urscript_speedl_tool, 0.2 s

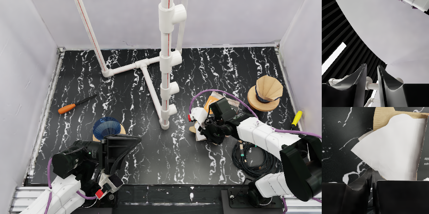R 174 934 394, -41 89 22, 45 -1 89, 0. L -82 616 248, 93 -28 -22, 36 78 51, 17. Camera 976, -2 86 50, 100 2 0

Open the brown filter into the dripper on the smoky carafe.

speedl(in_tool([0.000, 0.042, -0.001, 0.00, 0.00, 0.00]), a=5) # right
rq_move(255) # right
speedl(in_tool([0.000, 0.000, 0.000, 0.00, 0.00, 0.00]), a=5) # left
rq_move(204) # left
